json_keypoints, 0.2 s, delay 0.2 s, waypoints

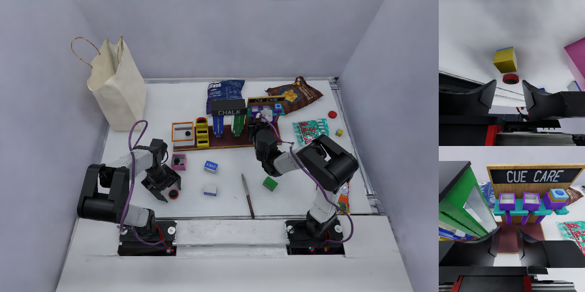R 408 -111 111, 99 5 -15, 5 -100 0, 36. L 146 234 18, -11 -9 -99, 73 -69 -2, 61. Camera -171 40 954, 49 0 -87, -1 -100 0
{"right": {"points": [289.6, -117.2, 128.7, 406.6, -83.0, 110.7, 409.6, -138.7, 110.6]}, "left": {"points": [159.0, 244.7, 137.2, 175.3, 205.6, 17.8, 116.3, 261.6, 19.1]}}

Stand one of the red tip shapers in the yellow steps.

{"right": {"points": [290.0, -117.2, 128.7, 406.7, -82.2, 110.9, 410.1, -137.9, 110.8]}, "left": {"points": [158.2, 241.6, 132.0, 176.2, 202.2, 12.8, 117.5, 259.0, 13.2]}}
